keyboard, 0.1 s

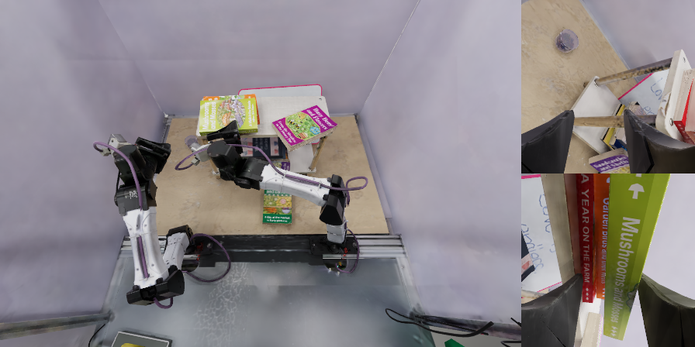R -97 569 494, -20 16 97, -9 -99 14, 53. L -345 606 433, -22 37 90, 58 -70 43, 50. Camera 952, -1 87 49, 100 1 0

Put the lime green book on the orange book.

R> a2 f1 s5 x17
